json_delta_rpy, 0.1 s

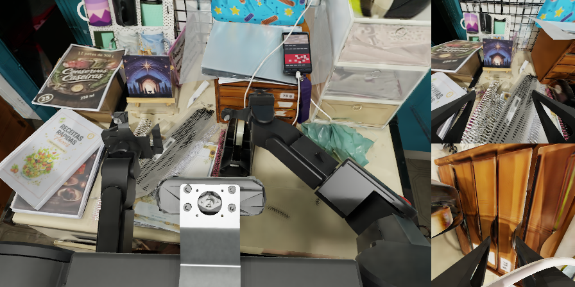R 567 -99 158, 92 -1 -39, 39 0 92, 44. L 446 230 185, 93 0 -36, 1 -100 3, 99. Camera -4 -17 841, 52 5 -85, 3 -100 -4

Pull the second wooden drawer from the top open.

{"right": {"position": {"x": -0.3, "y": 0.5, "z": 0.0}, "grip": 0.45}}
